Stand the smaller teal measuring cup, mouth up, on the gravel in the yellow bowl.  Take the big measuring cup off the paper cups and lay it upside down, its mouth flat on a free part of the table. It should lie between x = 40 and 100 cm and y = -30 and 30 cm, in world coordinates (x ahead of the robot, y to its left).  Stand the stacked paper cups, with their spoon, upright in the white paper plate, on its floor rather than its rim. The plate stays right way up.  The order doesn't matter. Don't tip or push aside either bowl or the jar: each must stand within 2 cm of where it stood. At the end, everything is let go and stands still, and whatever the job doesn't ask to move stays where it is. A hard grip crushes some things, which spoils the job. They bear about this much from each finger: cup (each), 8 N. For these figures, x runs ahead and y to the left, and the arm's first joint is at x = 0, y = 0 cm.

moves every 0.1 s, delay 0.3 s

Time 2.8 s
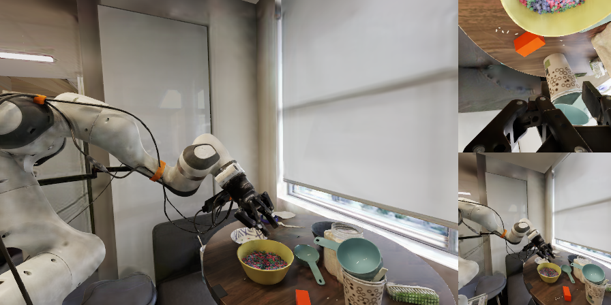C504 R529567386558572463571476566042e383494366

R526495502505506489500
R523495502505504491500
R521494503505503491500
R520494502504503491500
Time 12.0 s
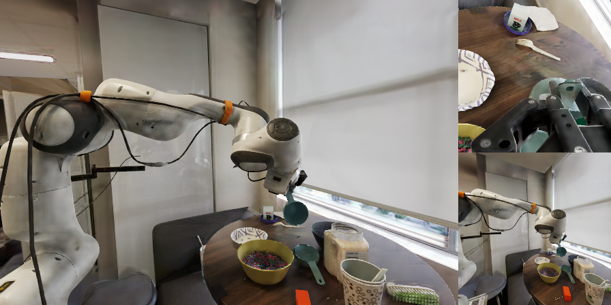C504 R550552430522561576594466500024e419493357

R501526552512490515490
R501526553512490515490
R503519542510492512490
R503519541509492512490
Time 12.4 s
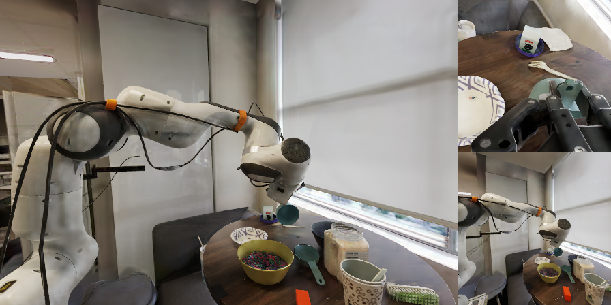C504 R549558442511553584597477502024e428496358

R501519543510492512490
R500520548511491514490
R500518541509492512490
R501526536508492511490
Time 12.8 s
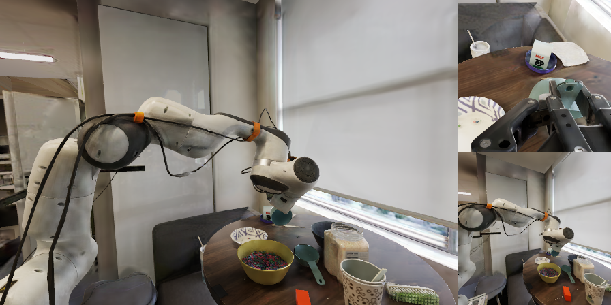C504 R549564453501546589599487506024e438501361

R502533531508493511490
R502527524506494509490
R502526517505495507490
R501522511504496505490
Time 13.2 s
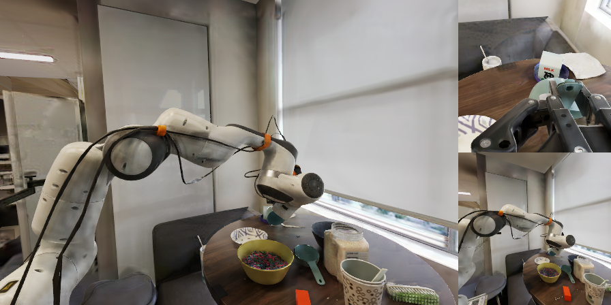C504 R548570463492539592599494511024e446506363

R501517504501496504490
R500514498498497503490
R501513490494497502490
R501517482489497501490
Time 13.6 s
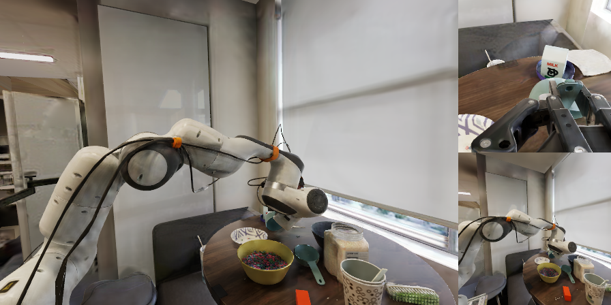C504 R549579466489536592599498513024e452511364

R501525473484497501490
R501532468480498501490
R500539466477498502490
R500543468475499502490
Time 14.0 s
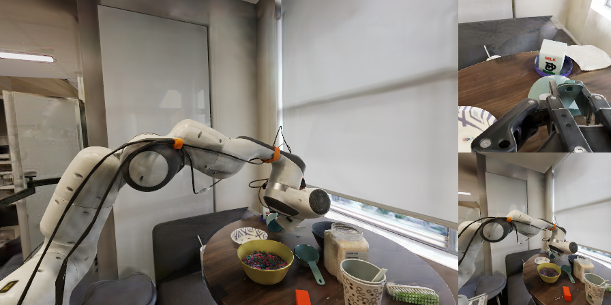C504 R550580463489540591599496513024e452511364

R499548471475500502490
R498548476476500502490
R496541484481500503490
R495539488483501503490
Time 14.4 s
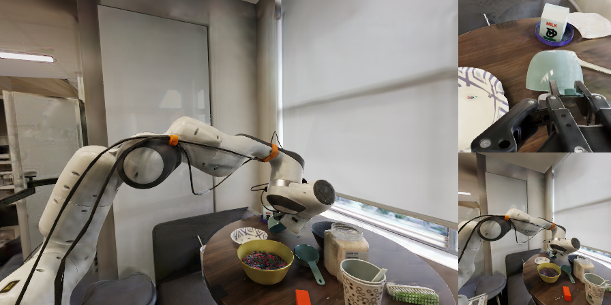C504 R552586453490555583599496515025e451510364

R494538490484501503490
R494538491485501503490
R494535493487501503490
R494532494488501504490
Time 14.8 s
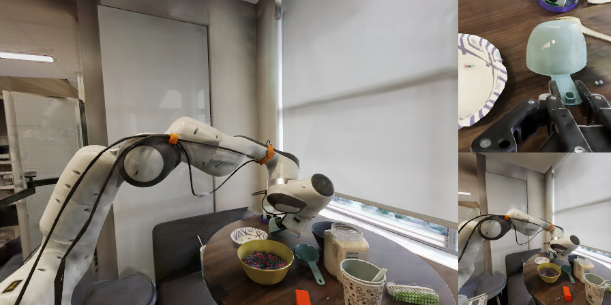C504 R553593448491568573599496516024e451510365

R494530495489501504490
R494529495489500504490
R494530496489500504490
R494530496490500504490
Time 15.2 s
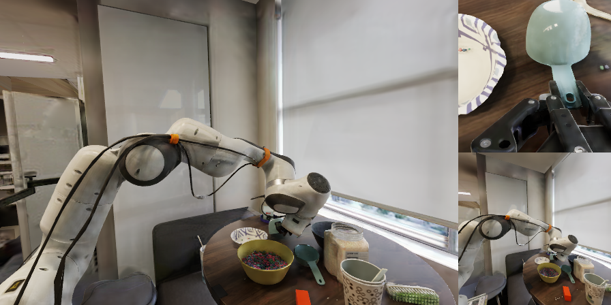C504 R553598446493574567599496515024e450510367

R494529497491501504490
R494526497492501504490
R494523498493501504490
R494521499494501504519
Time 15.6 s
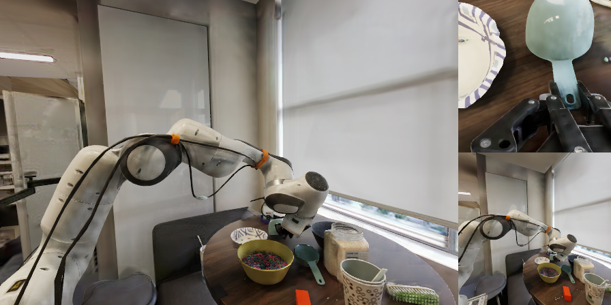C504 R553601444493577563599496516024e450510368

R494520499494501504519
R494519499494501504519
R496515500496501504510
R499508501498501502500
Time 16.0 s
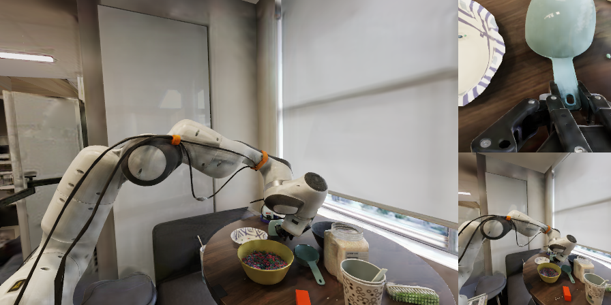C504 R553603444493578562599497516028e451511368

R501501500
R503497500
R502495500
R502496500
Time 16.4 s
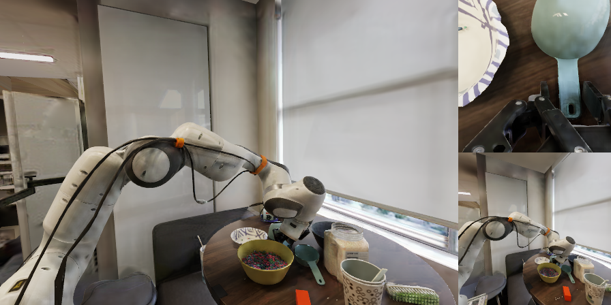C504 R551608444491581558599501515043e451512369

R501497500
R500498500
hold
hold
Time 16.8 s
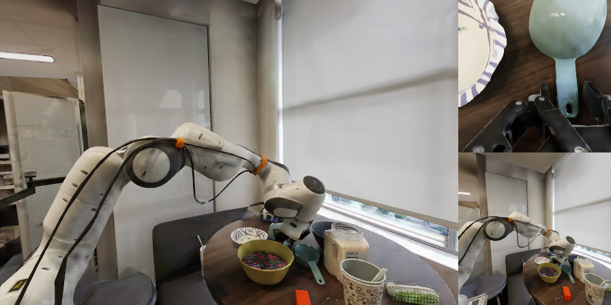C504 R552607444491581558599500515043e452512369

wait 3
R500485491
R502471482499501501500
R501464475497508503482
R499461473495514504482
R495469477493519505485
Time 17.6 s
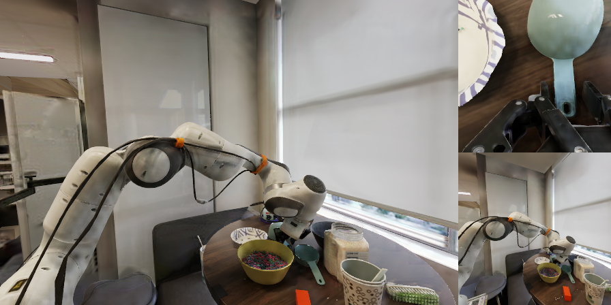C504 R553606443492581558599500514043e451511369

R490479482493521505495
R487488486493523505500
R487494487493524504500
R488495486493525503500
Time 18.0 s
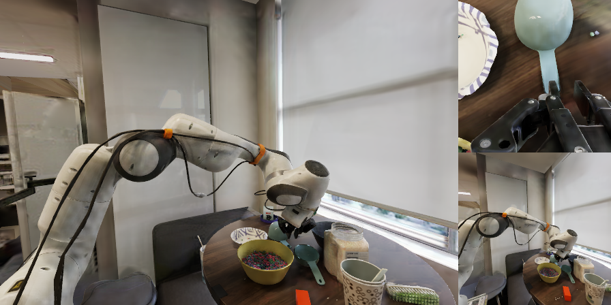C504 R556596436497583555600504500025e447508367

R489494484493525502500
R489492480494525502500
R489490478495525501500
R489490475496526501500
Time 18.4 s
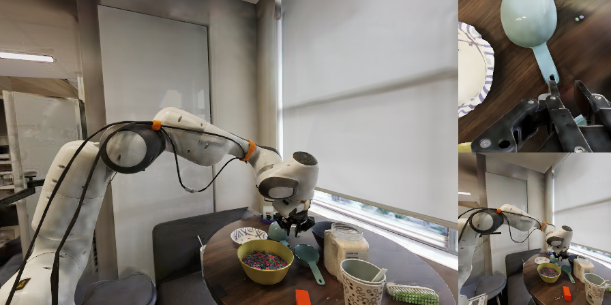C504 R555593433505587549597508476025e441504366

R489490475497525500500
R488493481498518500500
R488495484499516500500
R489497485499516499500
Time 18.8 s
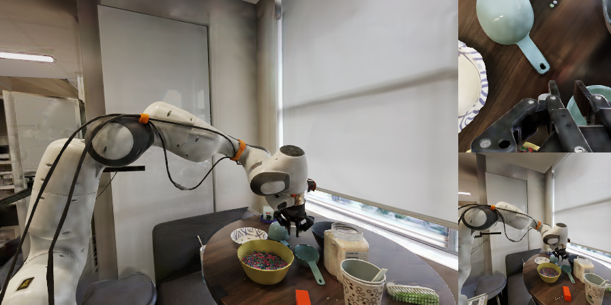C504 R555590427515590542587508452025e435500365

R491498486499515499500
R490498489499511499500
R490498490499511499500
R491498490500511499500
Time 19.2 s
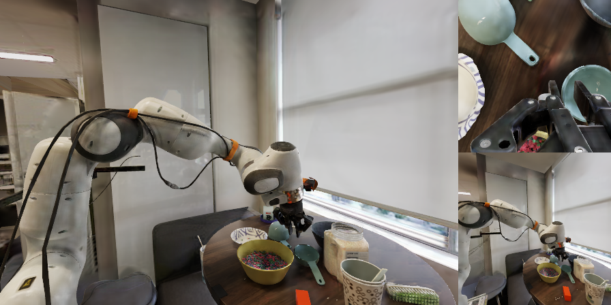C504 R554588422521591537577507437025e431498364

R492498490500512498500
R492498489500513498500
R491499492500509499500
R491499496500505499500
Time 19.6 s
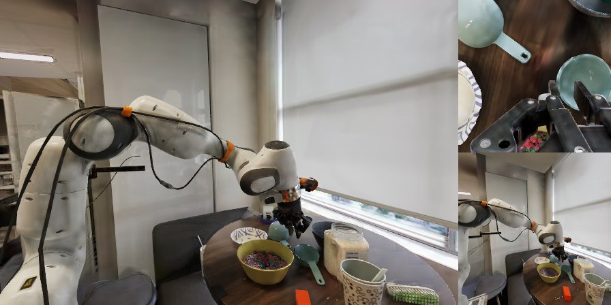C504 R554587419525591533569507428025e428497363

R492499498
R493500499
R493500499
R494500499
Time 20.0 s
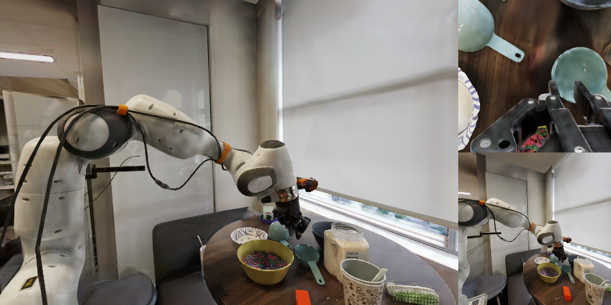C504 R553586418528591531563507423025e427496362

R494500499
R495499499
R497499499
hold
